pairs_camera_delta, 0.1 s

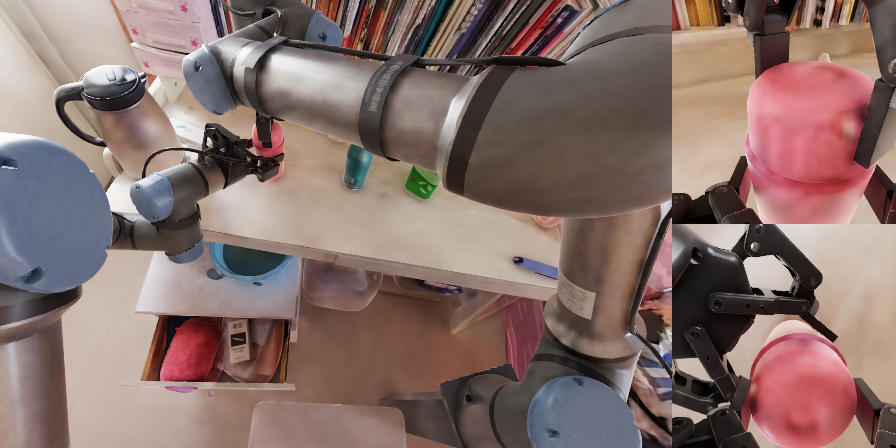R -156 -208 706, -12 49 86, -6 -87 48, 67. L -162 -183 750, 53 -47 71, 80 55 -23, 74. Camera 655, 10 -50 -86

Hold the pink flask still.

R: rotation rx=+0.0 ry=+0.1 rz=+0.0 grip=-39 | L: position x=+0 y=+0 z=+0 grip=-41
